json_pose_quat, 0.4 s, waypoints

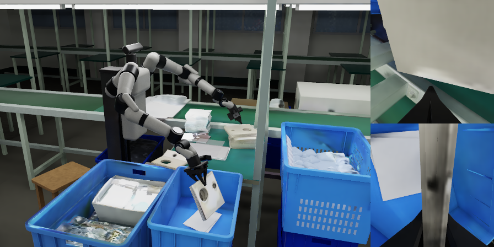R 546 -429 57, 45 -13 -89, 86 -23 47, 16. L 577 342 87, 49 19 -85, -80 -29 -53, 0. Camera 898 -1663 812, -31 89 -34, 94 33 0
{"right": {"position": [0.546, -0.429, 0.057], "rotation": [0.193, 0.771, 0.590, 0.142], "gripper": 0.016}, "left": {"position": [0.577, 0.342, 0.087], "rotation": [0.228, -0.789, 0.550, -0.154], "gripper": 0.000}}

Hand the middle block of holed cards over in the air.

{"right": {"position": [0.552, -0.430, 0.029], "rotation": [0.194, 0.770, 0.590, 0.146], "gripper": 0.000}, "left": {"position": [0.578, 0.333, 0.083], "rotation": [0.228, -0.789, 0.549, -0.157]}}
